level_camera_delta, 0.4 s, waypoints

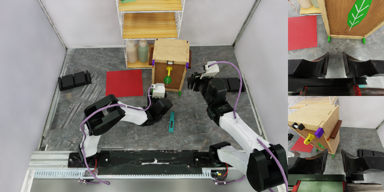R 221 750 538, -23 16 96, 97 8 22, 49. L 49 916 508, 9 39 92, 100 -2 -8, 47. Camera 955, -2 87 50, 100 3 0

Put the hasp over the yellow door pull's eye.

R497494488484456481501 L525478438485501502501
